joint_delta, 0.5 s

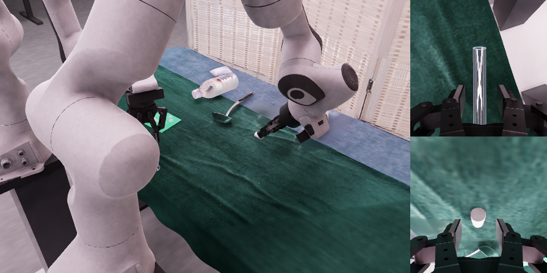R joints 2 35 -4 -114 59 129 -2, 579 -151 43, 0 64 -77, -100 0 1, 39. L joints -38 0 -4 -164 -54 163 73, 264 25 65, -8 -24 -97, -95 31 0, 36. Camera -159 -675 639, 55 60 -57, 74 -68 0

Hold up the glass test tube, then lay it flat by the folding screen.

R499516509503519514489501 L496567485531391528596499
